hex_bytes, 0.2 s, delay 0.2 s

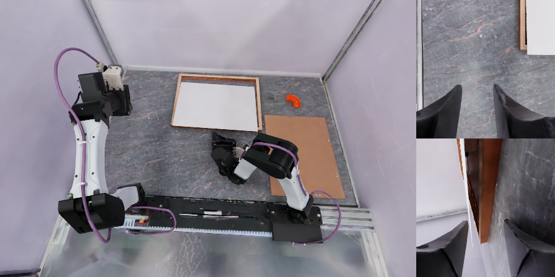R 41 876 483, -1 28 96, 2 96 -28, 43. L -295 642 482, 4 65 76, 100 0 -5, 37. Camera 910, 1 88 48, 100 -1 0

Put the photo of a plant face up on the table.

7FD8037FF7FB80E7EF806800800800800800800906
